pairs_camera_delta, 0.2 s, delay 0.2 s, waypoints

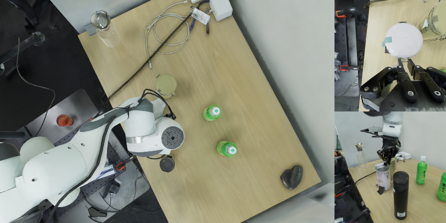R -38 43 1154, -17 -11 98, 82 -57 7, 18. Camera 1361, 0 -8 -100

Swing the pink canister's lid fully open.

position x=-23 y=-23 z=-27 rotation rx=-12.8 ry=+11.2 rz=+0.9 grip=-18
